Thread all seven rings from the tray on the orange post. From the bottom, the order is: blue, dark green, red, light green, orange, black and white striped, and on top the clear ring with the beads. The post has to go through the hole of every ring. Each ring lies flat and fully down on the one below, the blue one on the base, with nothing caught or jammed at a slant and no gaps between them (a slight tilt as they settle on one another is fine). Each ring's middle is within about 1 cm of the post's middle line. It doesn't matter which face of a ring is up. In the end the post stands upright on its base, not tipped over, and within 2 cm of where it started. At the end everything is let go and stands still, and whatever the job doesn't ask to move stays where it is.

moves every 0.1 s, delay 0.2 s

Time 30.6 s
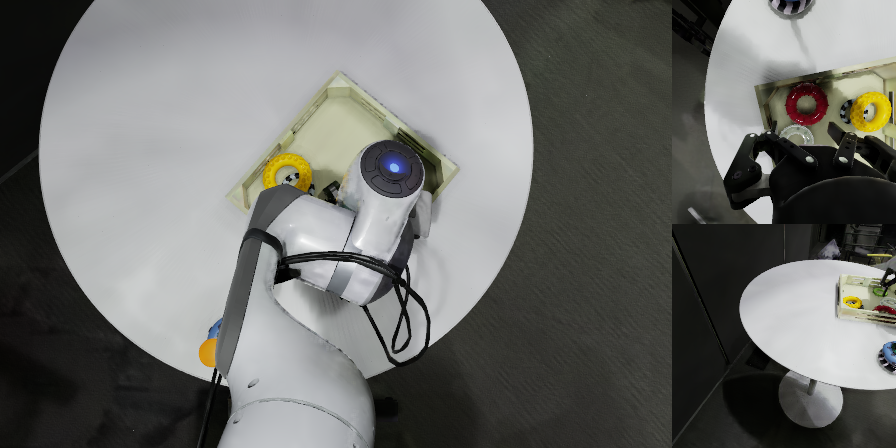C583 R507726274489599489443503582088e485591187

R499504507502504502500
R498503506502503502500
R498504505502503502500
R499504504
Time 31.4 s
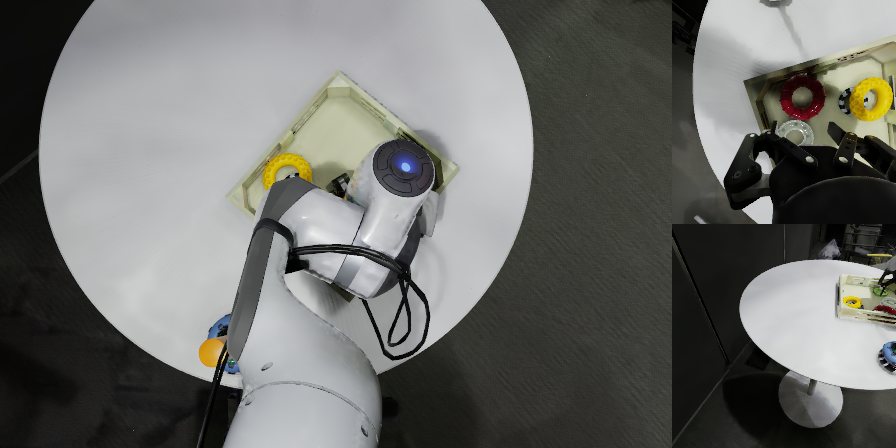C583 R507728276487599491446501584088e486592189

hold
hold
hold
hold
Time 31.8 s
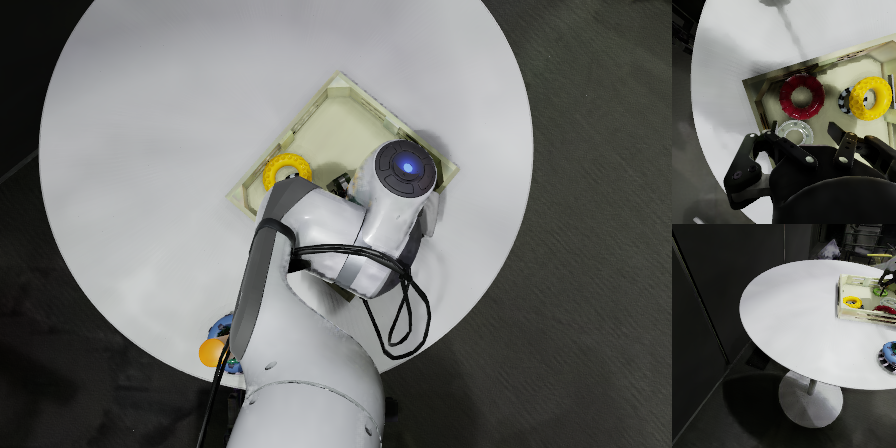C583 R506728276487599491446500584088e486593190

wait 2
R497509499
R495519498
R495519498
R495523497
R496522497
R496520498
R497518498
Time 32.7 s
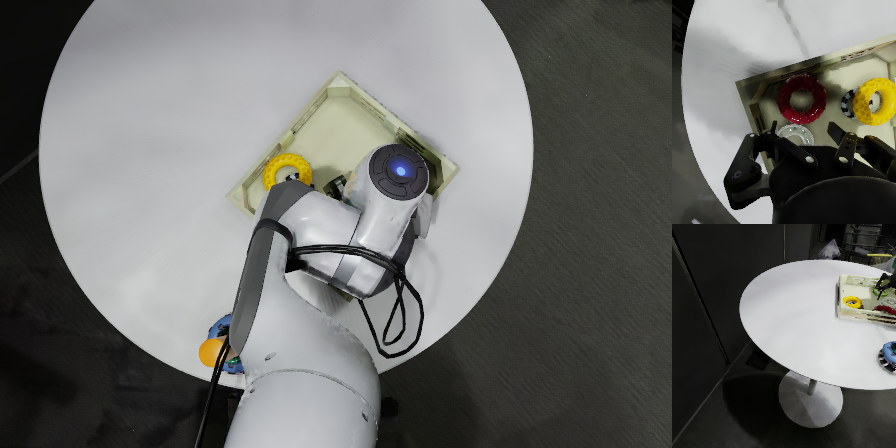C583 R505734276487599491446500584088e486595191

R498515499
R499511499
R497509498
R496507497
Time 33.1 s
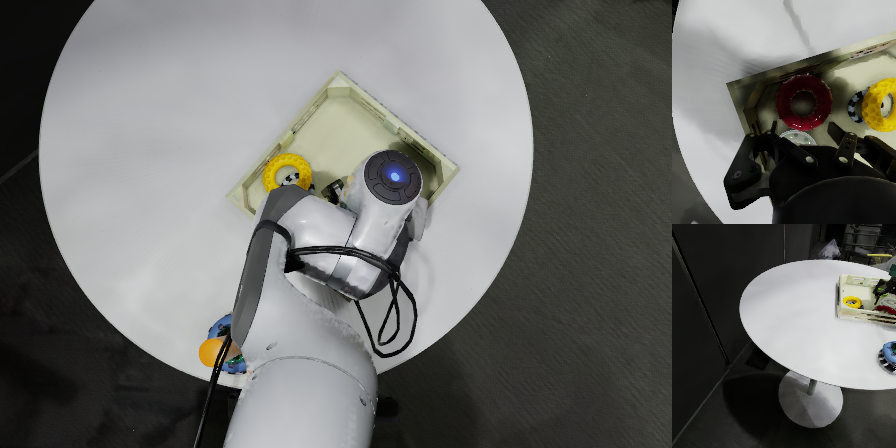C583 R504738275487599491446500584088e486597193

R494505496
R492504494
R494503494
R496502494
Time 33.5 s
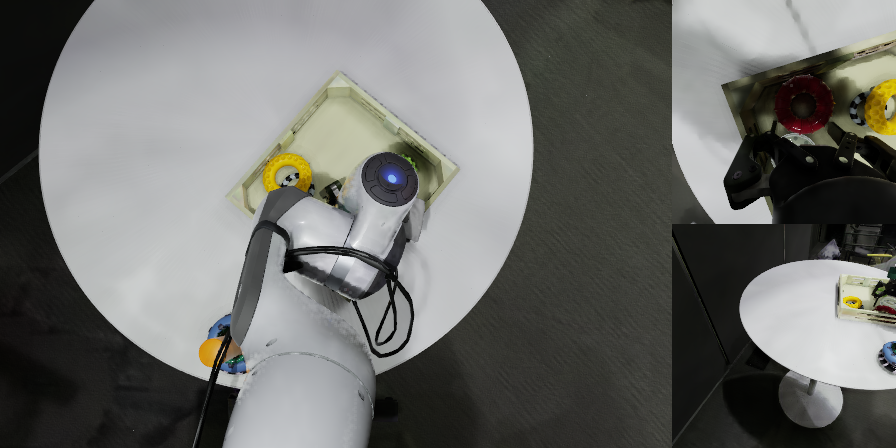C583 R503739275486599491446500584088e486598193

R497501495
R498501495
R498501495
R498500496
R499499497
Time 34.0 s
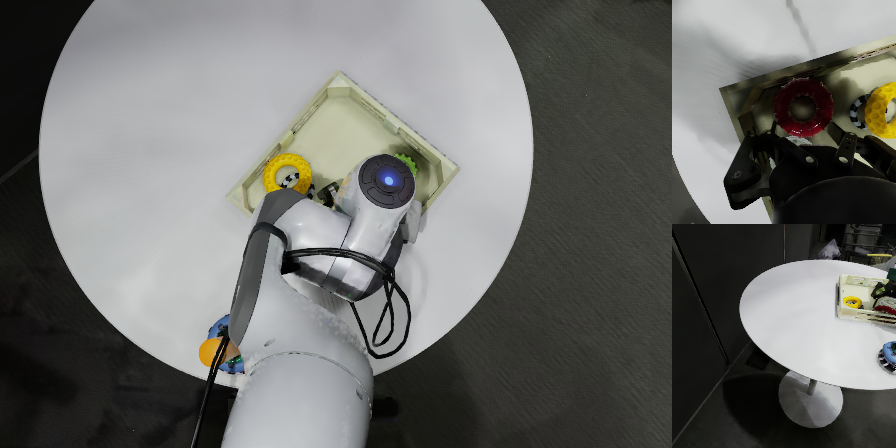C583 R502740275486599491446500584088e486598193

R500498498
R501497498
R502497498
R502497498
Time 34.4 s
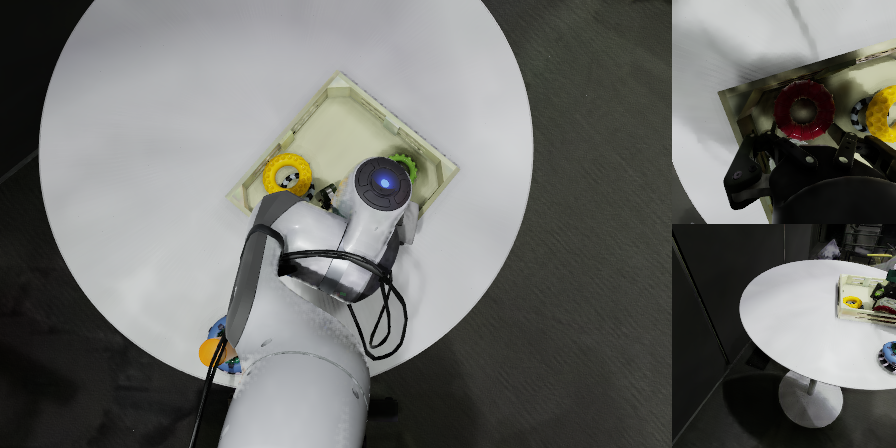C583 R502740274486599491446500584088e485598193

R501498499
hold
hold
hold
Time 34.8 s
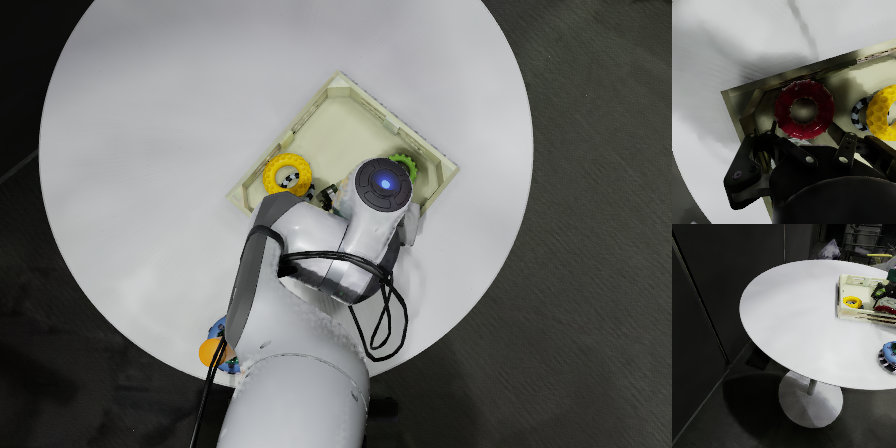C583 R502740274487599492446500584088e485597193

hold
R500500500500499500460
R500500500500499500460
R500500500499499500460
R499501499499500501460
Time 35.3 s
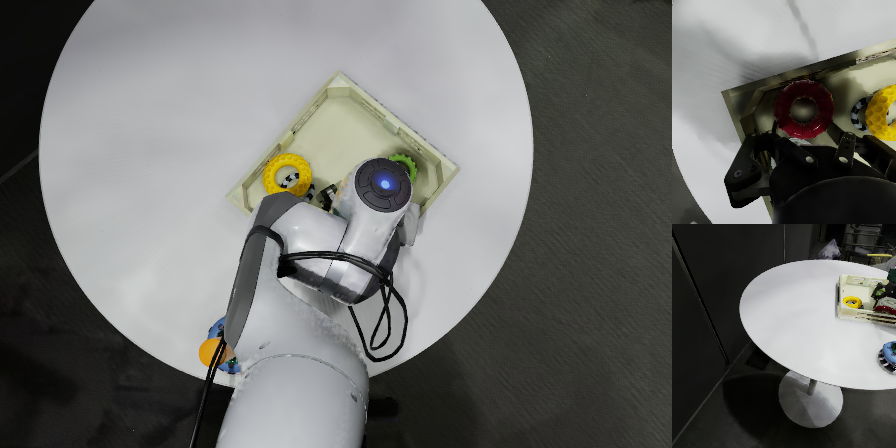C583 R502739274487599492446500584083e485597193

R502491501499500501460
R504480502499500501460
R508464504499498500490
R510451506499497500490
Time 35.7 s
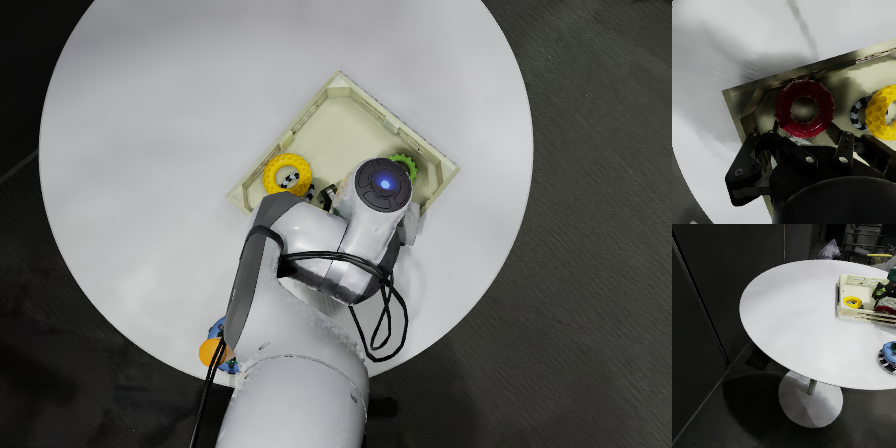C583 R502739274487599492446500584083e485596192

R508435504499490500490
R505426500499483499490
R492421488499478498490
R481419477499475497490
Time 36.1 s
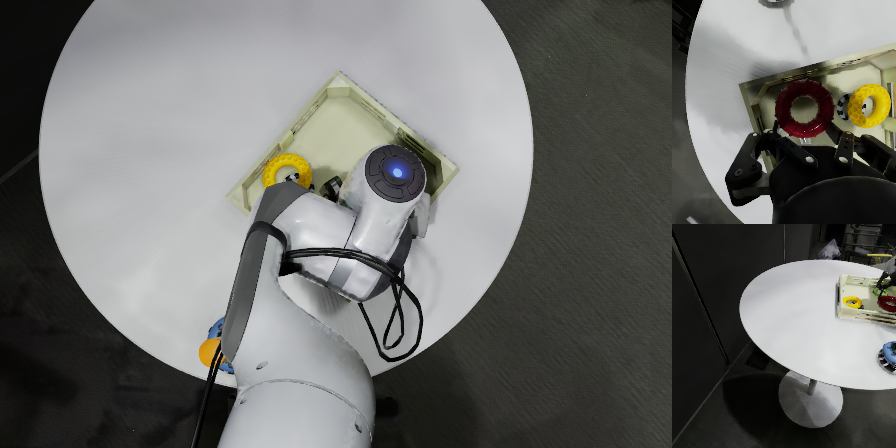C583 R504721276487599491438499578083e484588185

R466426464499474497490
R456433453499473497490
R449441445499472497490
R446447441499472497490
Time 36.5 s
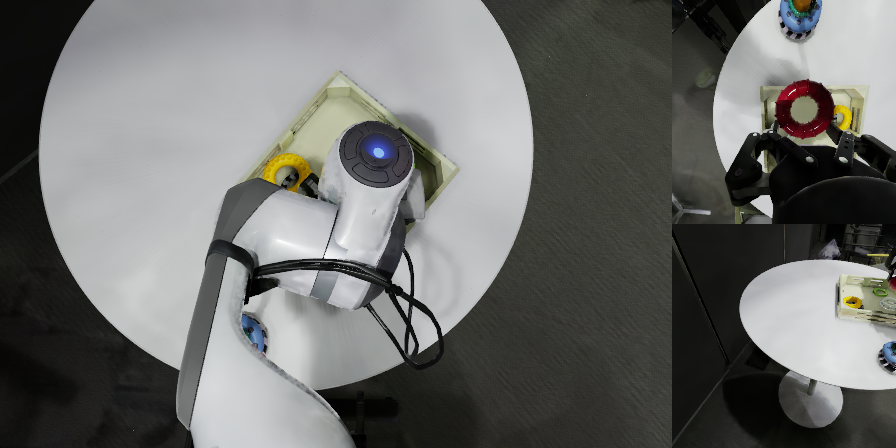C583 R494699269491599489419499559083e480578171

R445452439499472497490
R446456438498472497490
R448472440499473497490
R451486442499475497490
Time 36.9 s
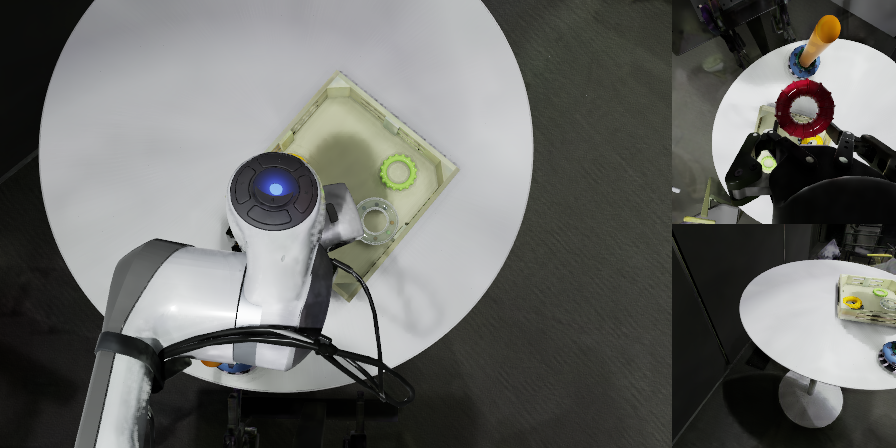C583 R476687254494599486407500537083e476570156

R460503450499478497490
R469514458499481496490
R481516473500485497490
R488515485502488497490
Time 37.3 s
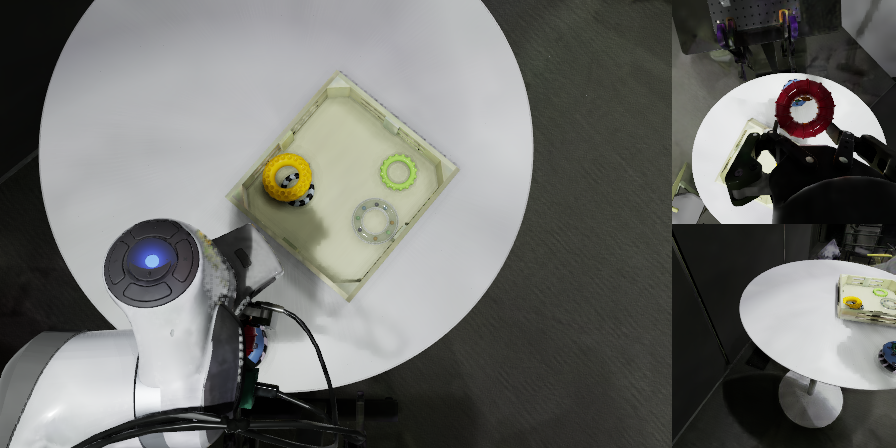C583 R459686236498598482401501512083e473566143

R497508496503493497490
R502502503503496497490
R504497507503498498490
R504495509503498498490
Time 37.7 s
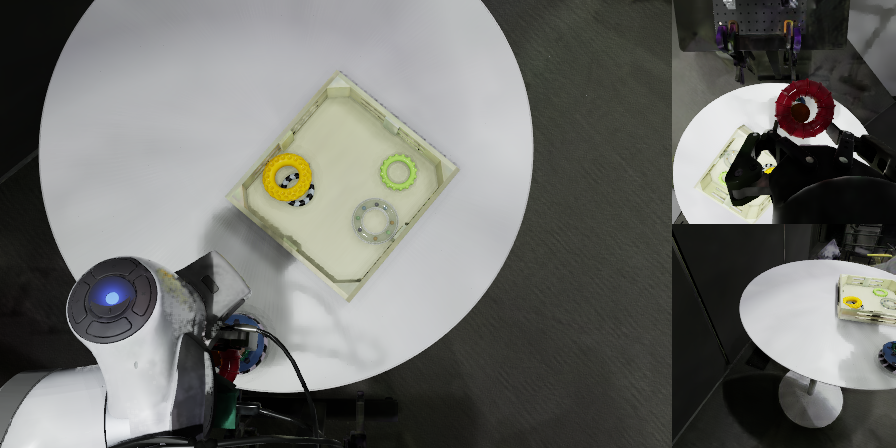C583 R456691232500598480400501505083e472565142

R504495509503499498490
R504495509503499498490
R504496508503499498490
R503497506
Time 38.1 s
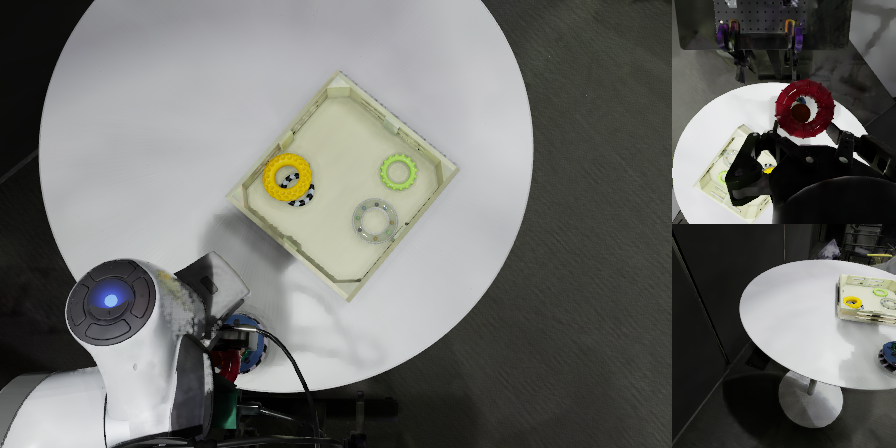C583 R456690232501598482400502504083e472565141

R502498504
R501499502
hold
hold
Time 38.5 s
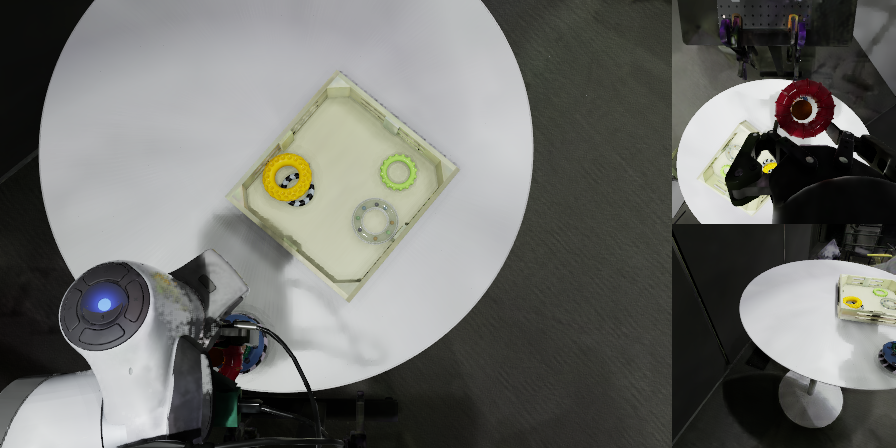C583 R457689233502599484400503503083e472565141

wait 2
R499505502
R499509503501501501490
R499514503
R499518502
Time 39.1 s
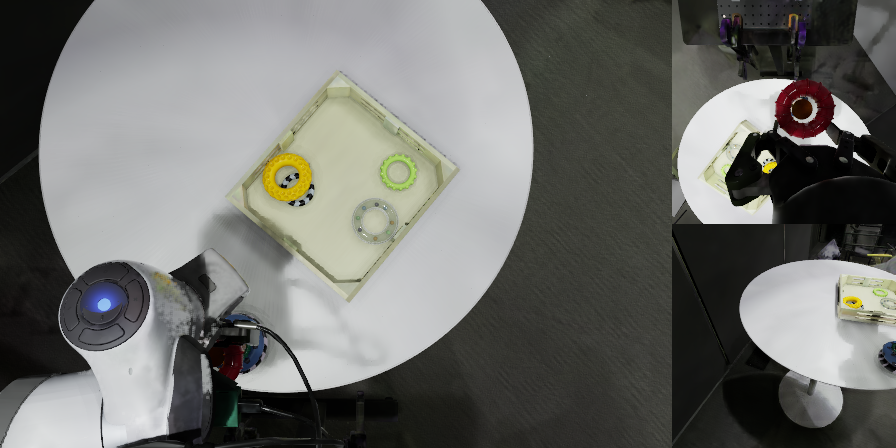C583 R457689234502599484400503503083e472565141

R499521499
R500522498
R500522498
R500522498
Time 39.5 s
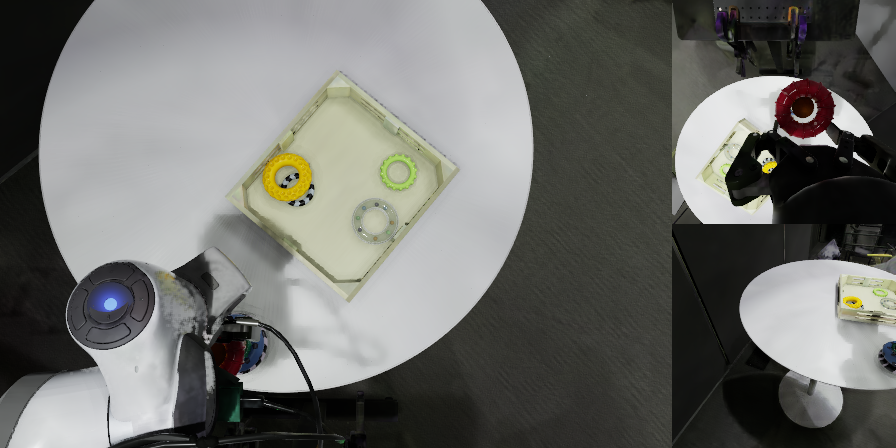C583 R457693235502599485400502504083e472566143

R500527497498500501490
R500533497497500501490
R501541497496500501490
R501545498496500501490
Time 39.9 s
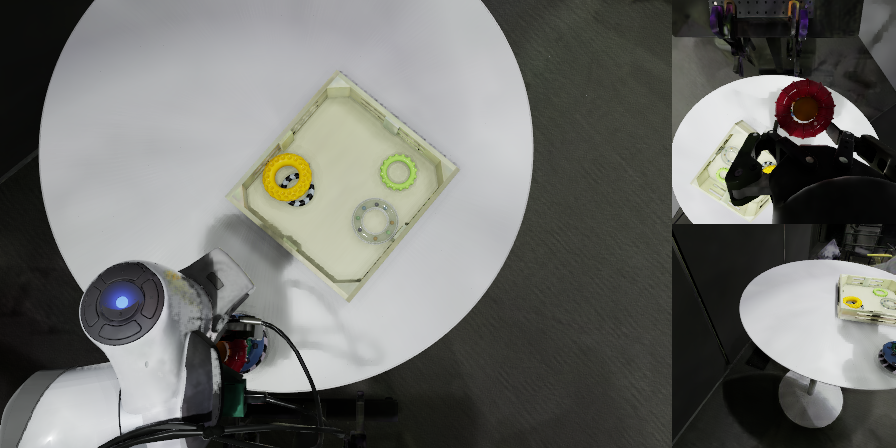C583 R457700235502599484400502504083e472567148

R501539498497500501490
R501535498
R501530499
R501526499
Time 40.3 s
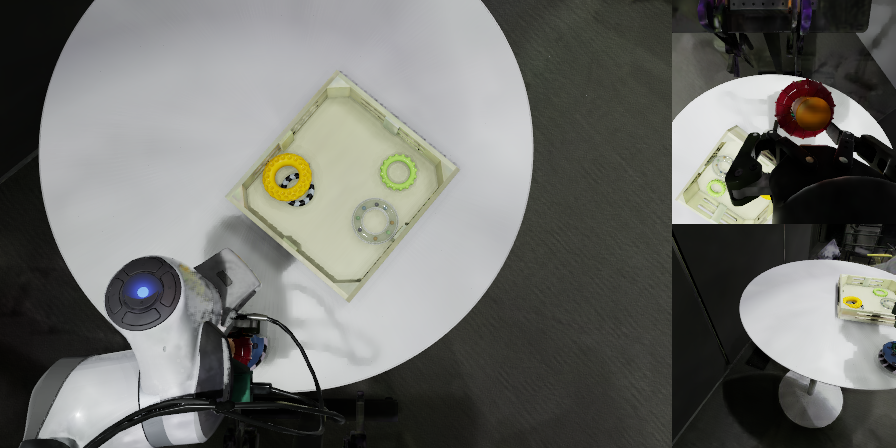C583 R458710234501598482400502504083e471569155

R501522498
R501518498
R501516498
R501515498
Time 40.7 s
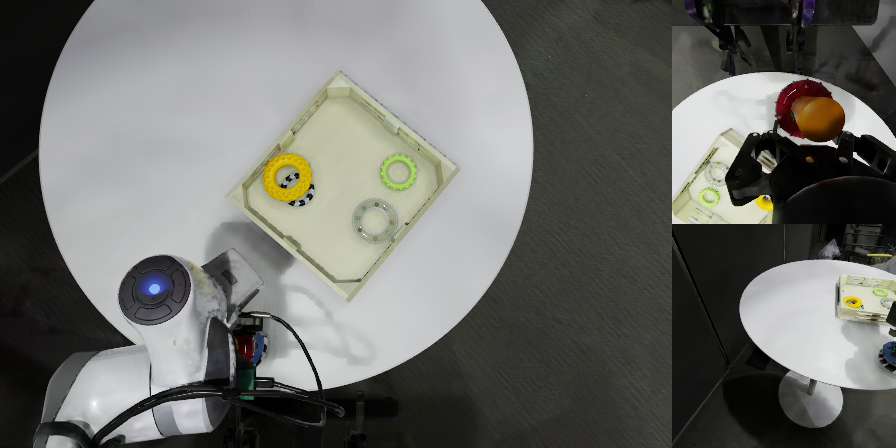C583 R457716235501598481400502504083e471571160

R502515498
R502515497
R502515497
R502512497
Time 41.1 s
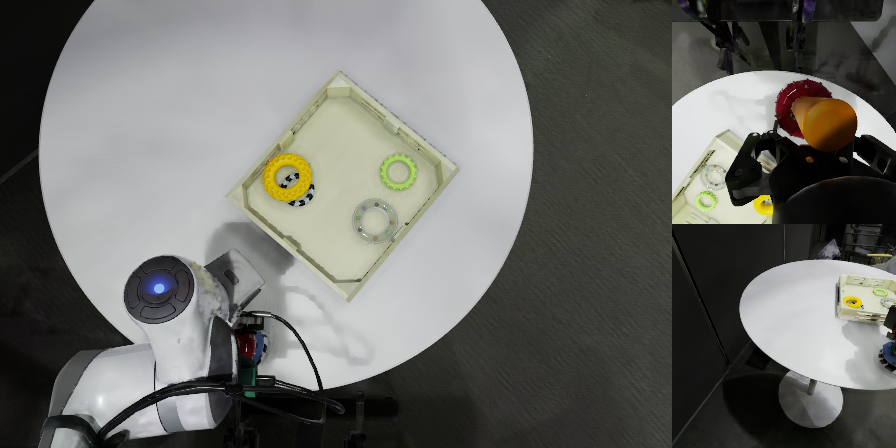C583 R457718235501598482400502504083e471572162

R502510497
R502507497
R502506498
R502505498
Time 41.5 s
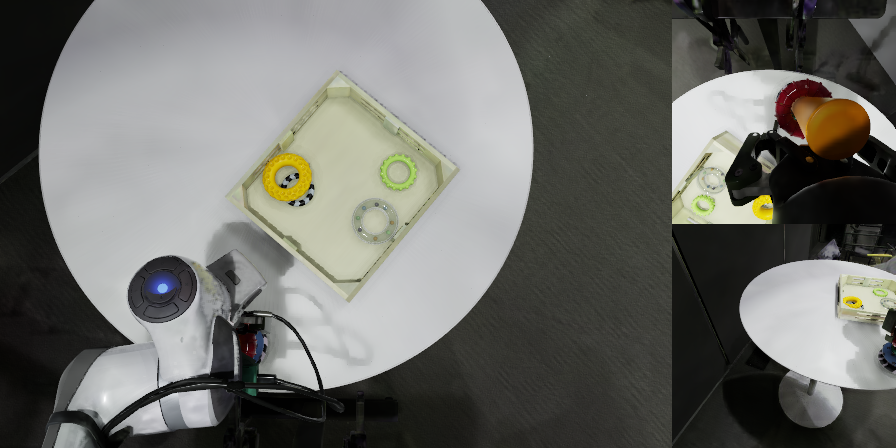C583 R457720235501598481400502504083e471572163

R502505498
R502505498
R502504498
R502502498
R502500499
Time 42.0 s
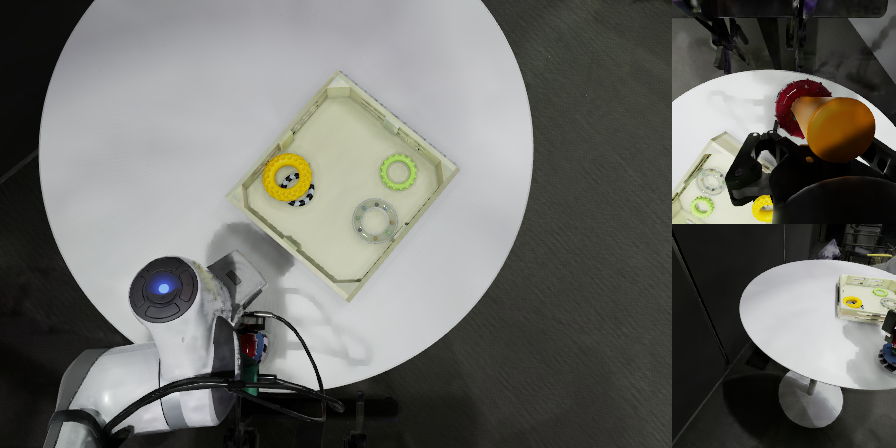C583 R458721234501598481400502504083e470573164

hold
hold
hold
hold
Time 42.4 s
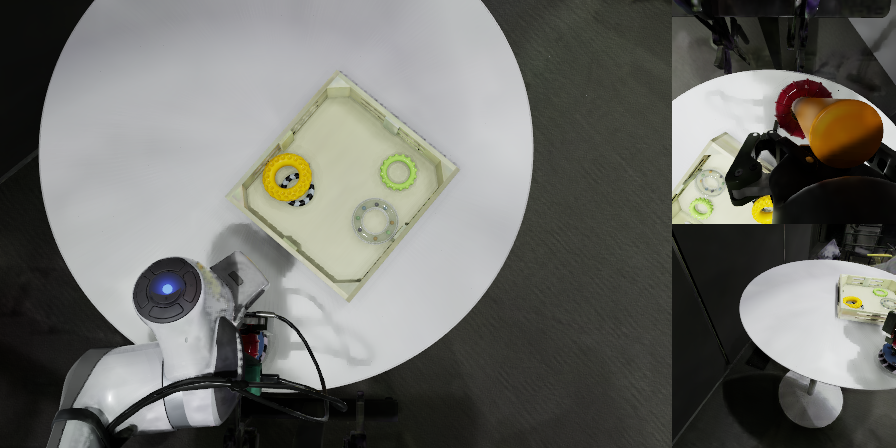C583 R458721234501598481400502504083e471573164

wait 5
R499499499500500500514
R499499499500500500506
R499493509500500500506
R499488518
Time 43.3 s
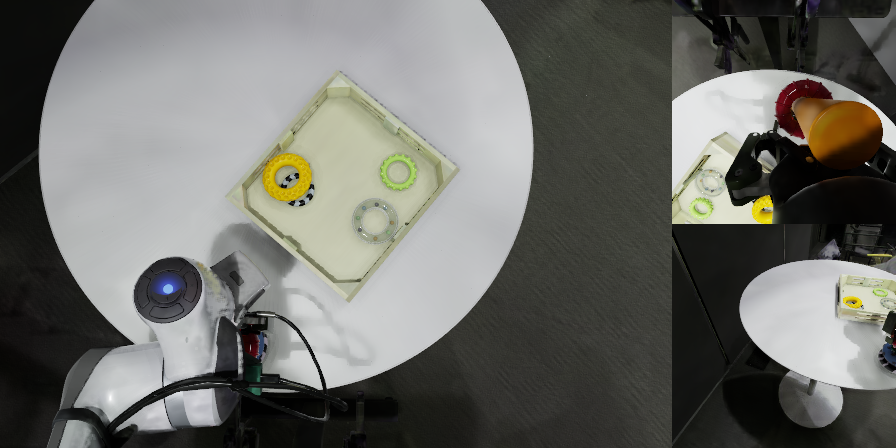C583 R458721234501598481400502504088e471573164

R503480533
R507475543
R524478551498486497500
R539484555499473495500
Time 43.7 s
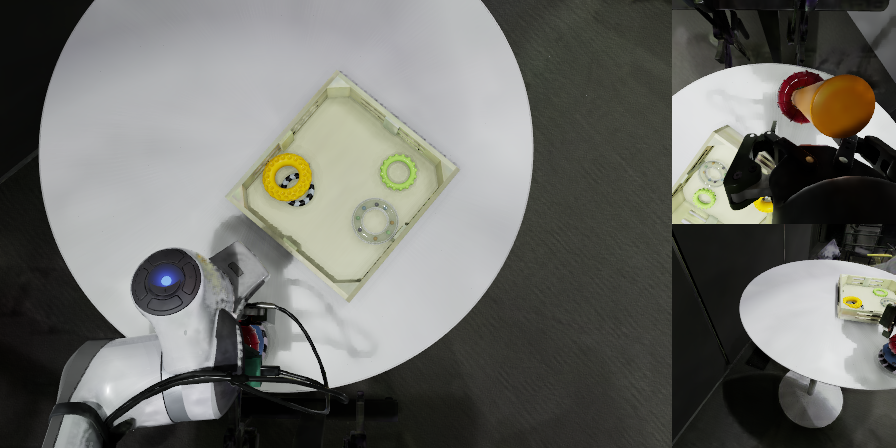C583 R459717241501599484400501504088e471573164

R555495556498463492500
R563504555497458490500
R567511555495456489500
R567514555494456488500
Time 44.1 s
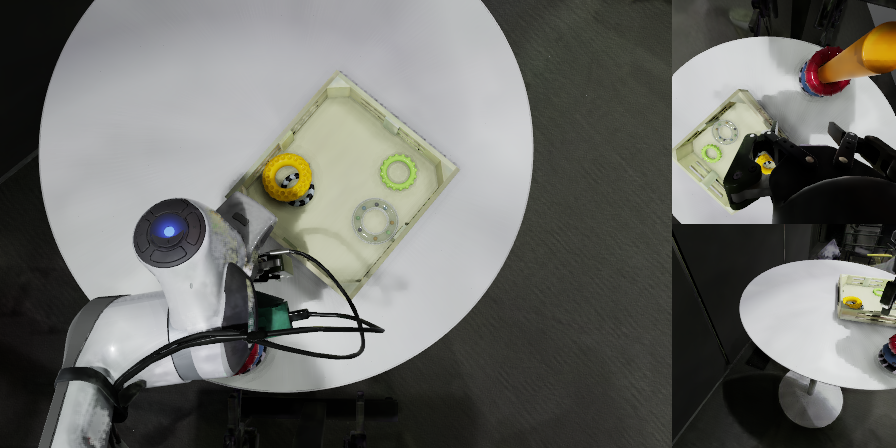C583 R474710258512599489406508466088e473576169

R567517556492456487500
R566518558491456487500
R566521559489456486500
R566524560488456485500
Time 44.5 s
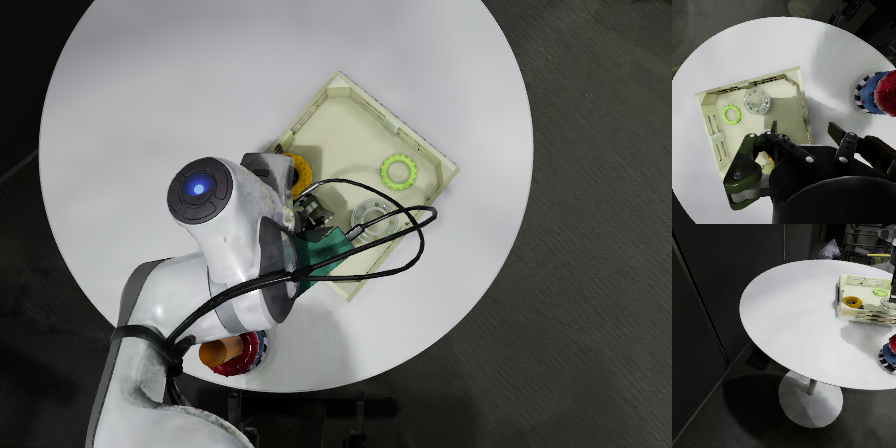C583 R492711271526596493428515432088e475581177

R564527559487458485500
R563530559486459485500
R556531554486463486500
R551531551487467487500
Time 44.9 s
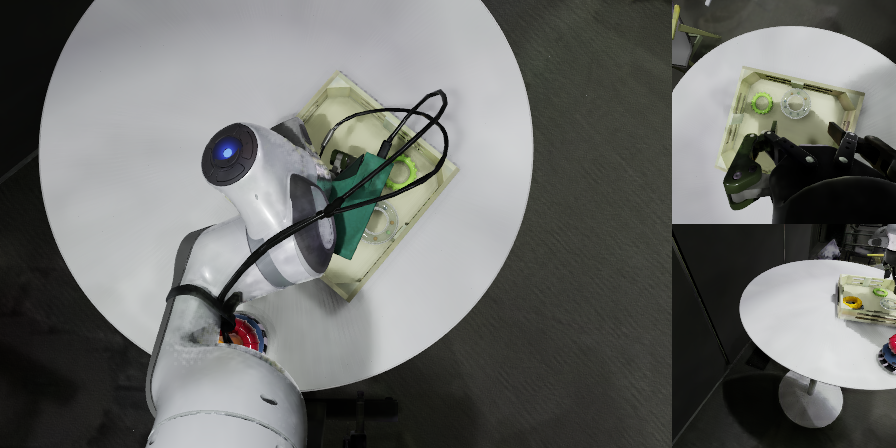C583 R513716287543590499473512405088e479591188

R542529543489474489500
R535526538491478490500
R523521528494486493500
R514516520497492496500
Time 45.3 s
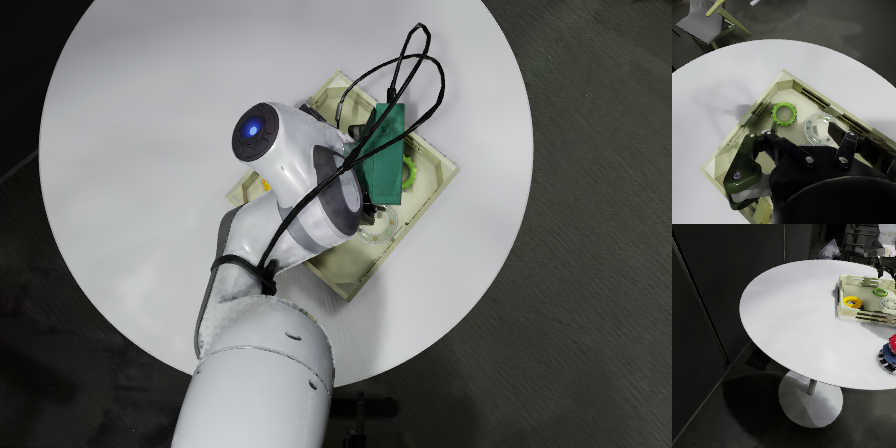C583 R525721297552585502500502400088e481600196

R507512514498496498500
R505509510
R505509507
R505509505
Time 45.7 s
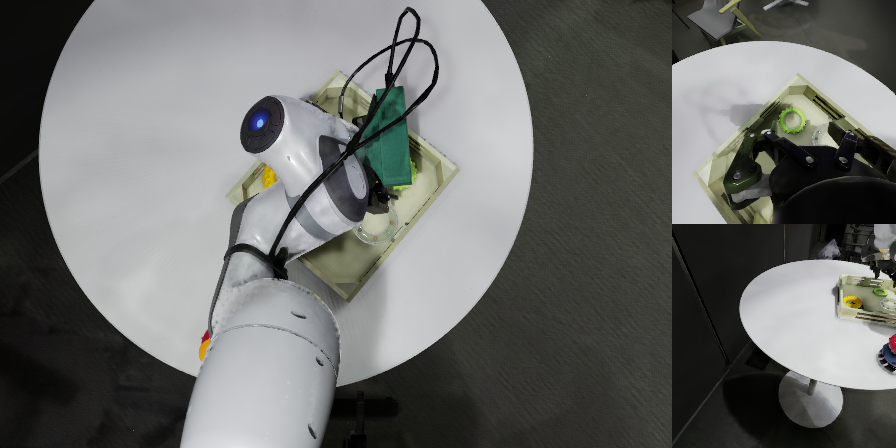C583 R526722300554584503505500400088e482605198

R504510504
R503508502
R501504501
hold
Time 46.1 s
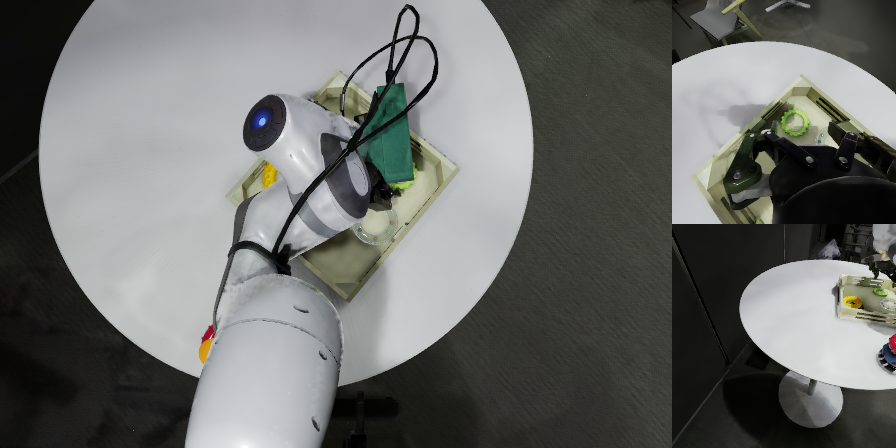C583 R528725301554584503506500400088e482606199

R498498500
R498497499
R498498498
R499499498
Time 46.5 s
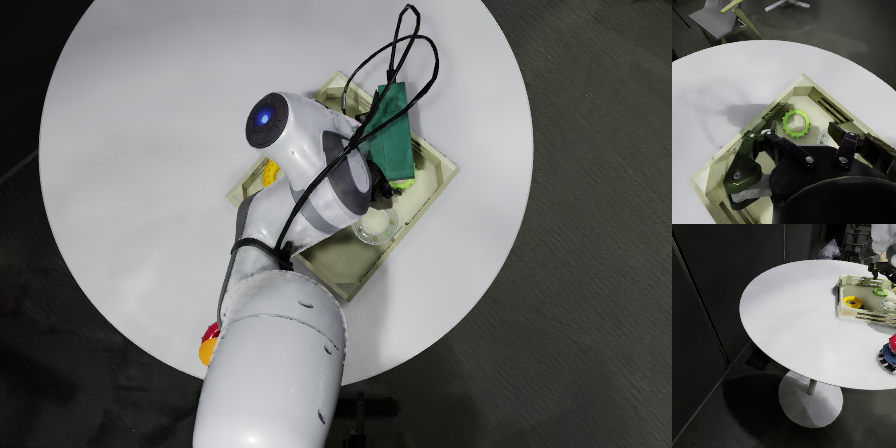C583 R527725301554584503506499400088e483607200

R500499498
R500499498
R500499498
R500499498
R500499498
R503508499501501500488
R506516501501501500488
R507517501501501500490
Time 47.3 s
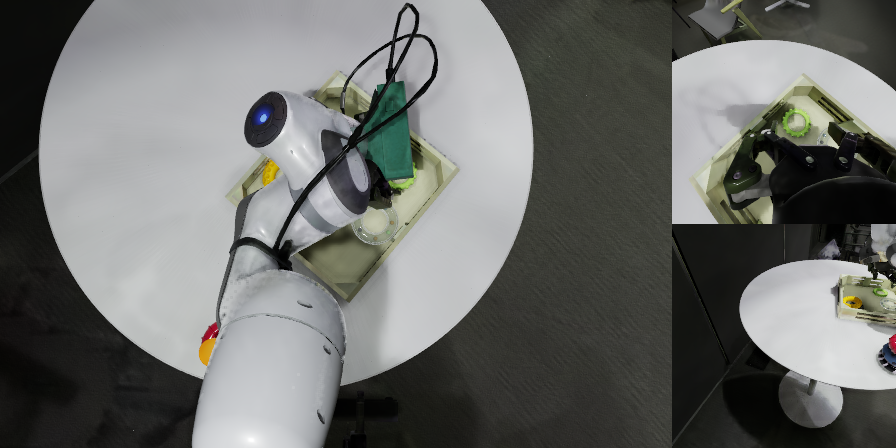C583 R528725301554584502505499400082e483608200

R508522503
R507522507
R507521510
R506519512503499500500
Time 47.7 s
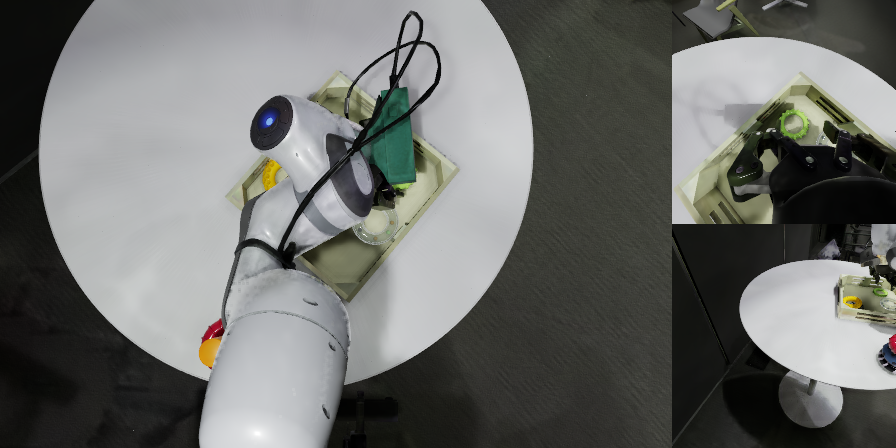C583 R529730299554584500504497400076e484610201

R505515513503499500500
R505514513503499500500
R504514513504499500500
R504514512504499500500
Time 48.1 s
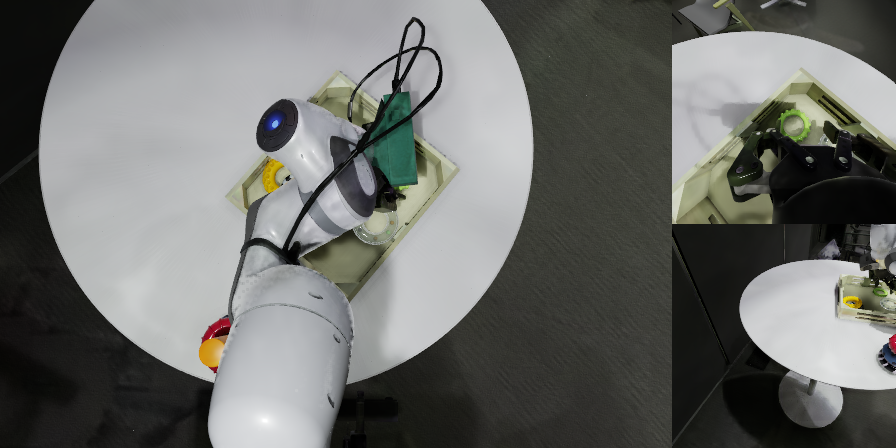C583 R530733299554584500504497400076e484612202

R504515512504499500500
R504513511503499500500
R504510511503499500500
R503508511503499500500
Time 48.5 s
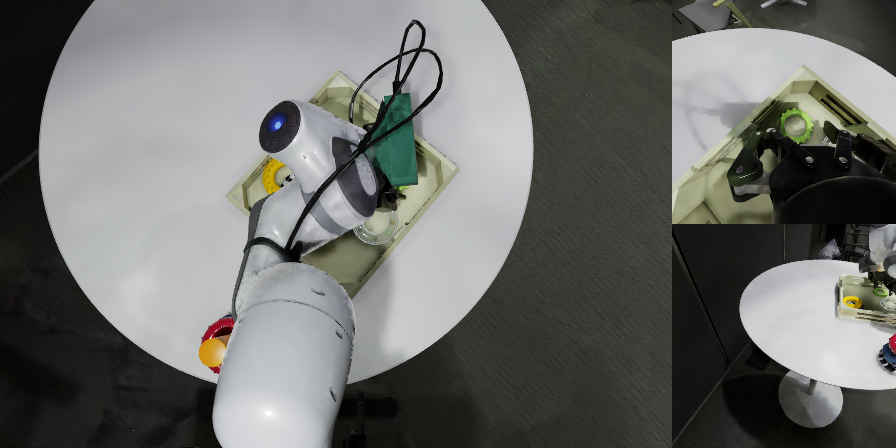C583 R531735300554584500504497400076e485613202

R503506511504499500500
R503506510503499500500
R502506508
R501504506
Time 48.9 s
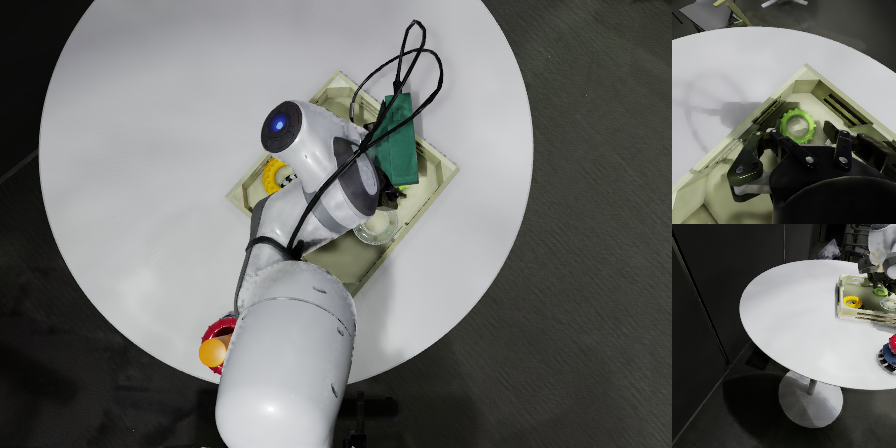C583 R531736301554584501505498400076e485615203

R500502504
hold
hold
hold
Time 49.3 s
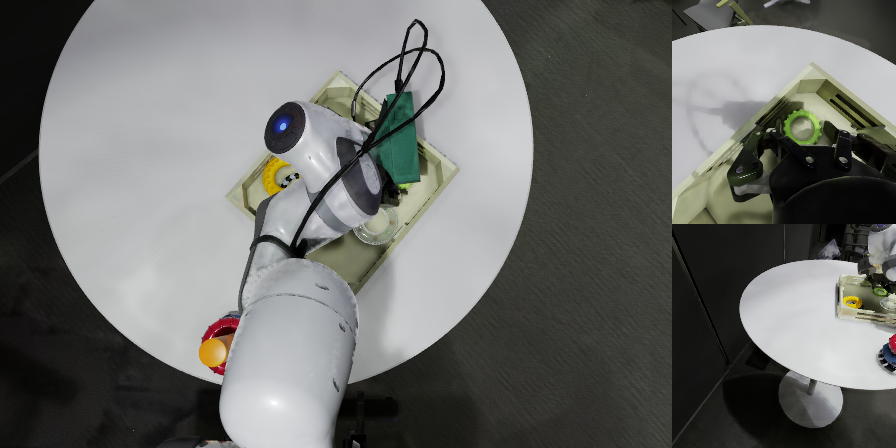C583 R532738303554584502505500400076e485616204

hold
R499499498
R499499498
R500500498
R500500498
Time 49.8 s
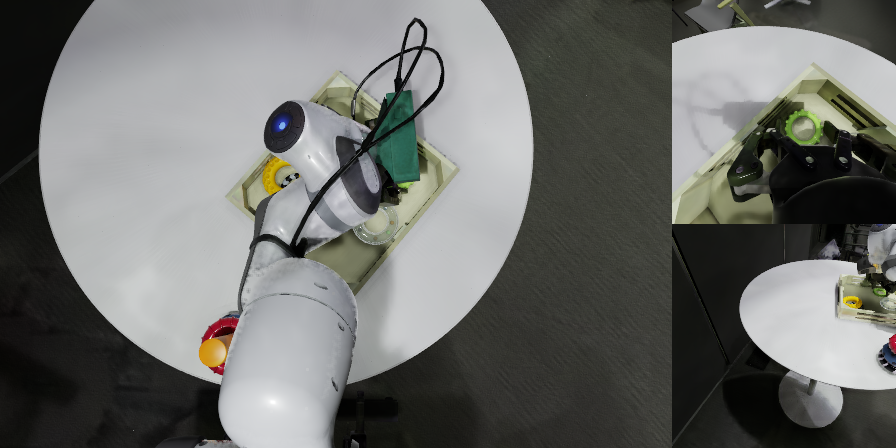C583 R532737303554584503505500400076e485617204

R500500498
R500500498
R500500498500500500460
R500500498500500500460
R499500498500500500460
R499500498500500500460
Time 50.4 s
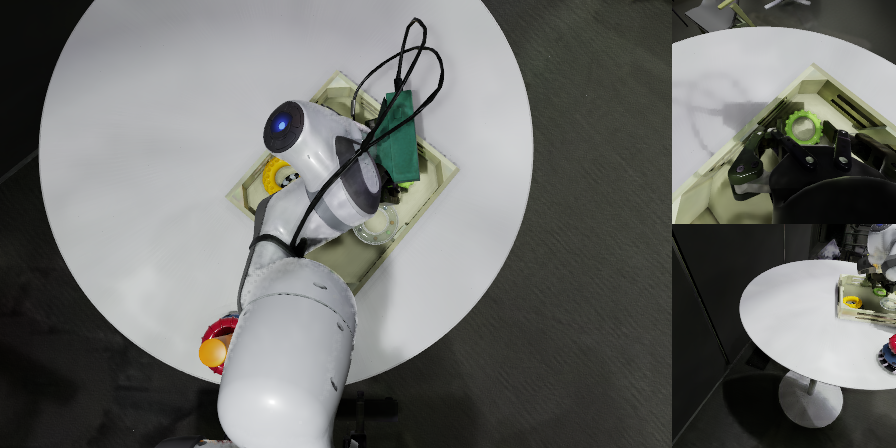C583 R532737303555584503505500400065e485617204

R499500498500500500460
R499500498500500500460
R498488497
R497477496500501501490
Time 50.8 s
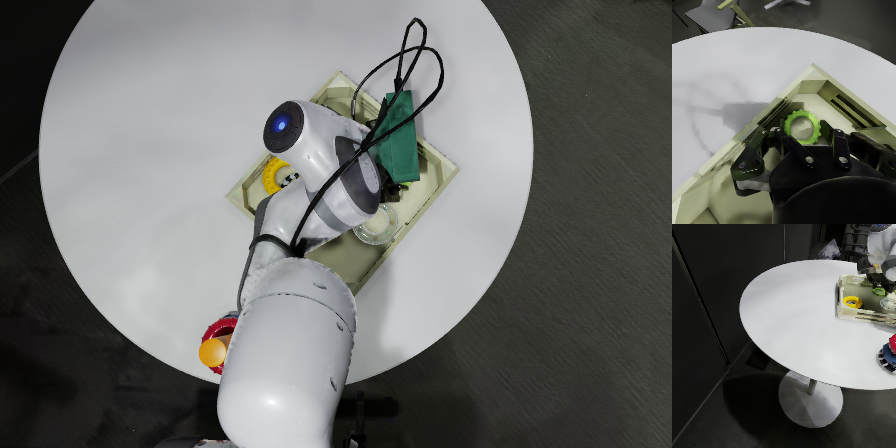C583 R532737303555584503505500400065e484615203

R487462485502510504490
R478450475504519508490
R462442458505530511490
R450437445505536514490
R441437435504540514490
